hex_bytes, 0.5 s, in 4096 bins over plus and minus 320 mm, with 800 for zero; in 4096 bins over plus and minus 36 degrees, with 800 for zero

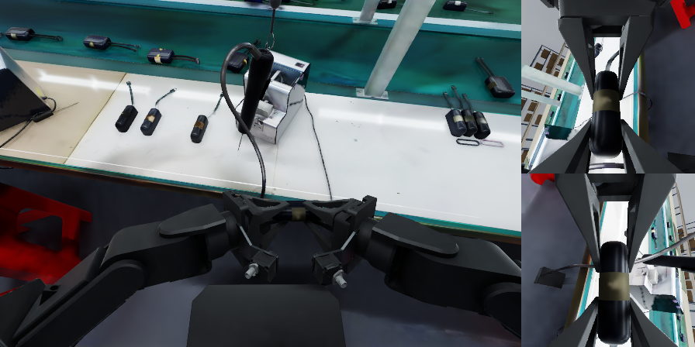R 85 371 137, -68 47 57, -1 -78 63, 27. L 37 372 138, 86 31 40, 2 78 -63, 27. Base. Camera 533, 0 87 50, 100 0 0

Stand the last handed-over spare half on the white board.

80B80180480280D80A75D7EC80A8087F07EE7EFDB3800800800
